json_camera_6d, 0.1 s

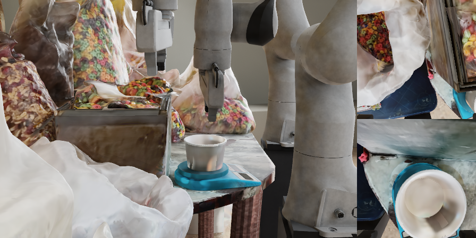R 77 -17 1037, -1 96 30, -4 -30 95, 66. L -43 -103 849, 2 98 21, 13 -22 97, 78. Camera 386, 0 -98 -21
{"right": {"position": [0.077, -0.017, 1.037], "rotation": [-0.999, 0.000, -0.041, -0.039, -0.295, 0.955], "gripper": 0.066}, "left": {"position": [-0.043, -0.103, 0.849], "rotation": [-0.991, -0.008, 0.136, 0.135, -0.215, 0.967], "gripper": 0.078}}

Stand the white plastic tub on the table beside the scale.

{"right": {"position": [0.078, -0.005, 1.020], "rotation": [-0.999, 0.011, -0.037, -0.039, -0.318, 0.947], "gripper": 0.066}, "left": {"position": [-0.043, -0.103, 0.849], "rotation": [-0.991, -0.008, 0.136, 0.135, -0.215, 0.967], "gripper": 0.078}}
